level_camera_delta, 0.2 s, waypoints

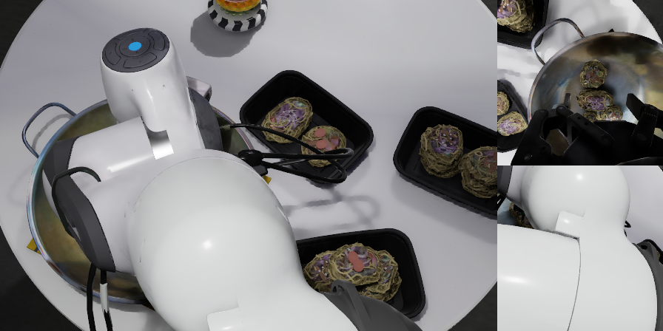R -92 979 450, 7 100 -6, -92 4 -39, 88. Camera 1105, 0 88 47, 100 0 0

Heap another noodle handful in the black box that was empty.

R500531495494489496499
